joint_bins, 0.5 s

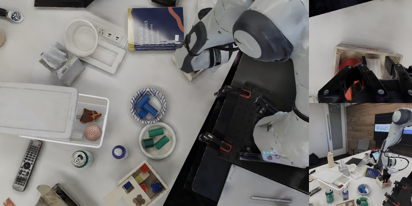R joints -25 36 -1 -142 28 169 -34, 334 -183 62, -11 14 -98, 36 93 9, 42. Camera 355 257 1264, 7 -19 -98, -93 -38 0

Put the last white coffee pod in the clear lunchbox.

127 137 130 135 127 131 129 122
